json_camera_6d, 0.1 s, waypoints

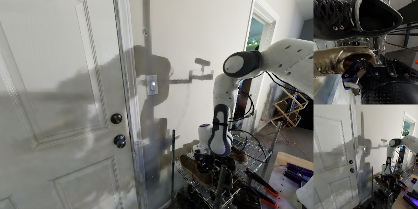R 353 471 640, 14 99 5, 40 -1 -92, 53. Camera 476, -4 -96 -26
{"arm": {"position": [0.353, 0.471, 0.640], "rotation": [0.905, -0.146, 0.400, 0.403, -0.013, -0.915], "gripper": 0.053}}

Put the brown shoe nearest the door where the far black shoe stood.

{"arm": {"position": [0.353, 0.471, 0.641], "rotation": [0.904, -0.144, 0.403, 0.405, -0.013, -0.914], "gripper": 0.012}}
